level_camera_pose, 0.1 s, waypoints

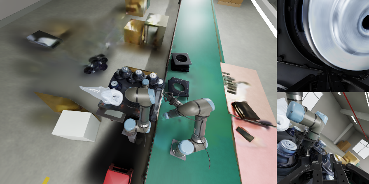R 306 1055 673, -68 0 74, 56 -65 52, 23. L 100 1264 828, 2 98 18, -99 0 10, 5. Camera 1304, 1 84 55, 100 -1 0
R577764418432500574556435552023 L525816457502598518401500510005

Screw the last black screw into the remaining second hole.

R577764418432500574555433550024 L525816457502598518401500510018
